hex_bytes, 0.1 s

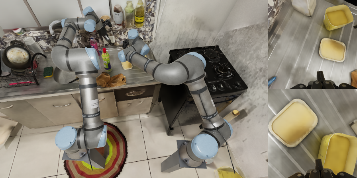R 26 916 967, 8 96 28, 44 -28 85, 1. L -192 826 1036, 41 91 1, 47 -20 -86, 1. Camera 1159, 1 83 56, 100 -1 0

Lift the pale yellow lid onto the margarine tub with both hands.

82780384A7D5843783FFD800800800800800800FFF
